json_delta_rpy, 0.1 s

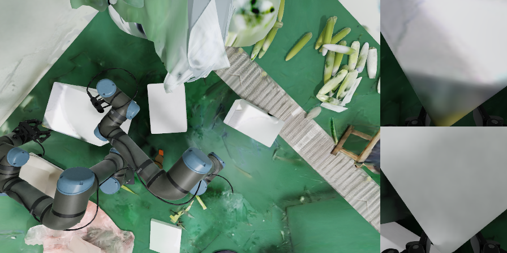R 466 214 448, -20 27 -94, 83 56 -1, 50. L 337 595 445, 29 -29 -91, -79 -61 -6, 54. Camera 452 -213 1565, -10 0 -99, 1 -100 0

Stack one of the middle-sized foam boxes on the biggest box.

{"right": {"position": {"x": -0.2, "y": 2.9, "z": -0.5}, "rotation": {"roll": 0.0, "pitch": 0.0, "yaw": 0.3}, "grip": 0.45}, "left": {"position": {"x": -2.4, "y": 1.5, "z": -0.9}, "rotation": {"roll": -0.1, "pitch": 0.0, "yaw": 0.5}, "grip": 0.51}}
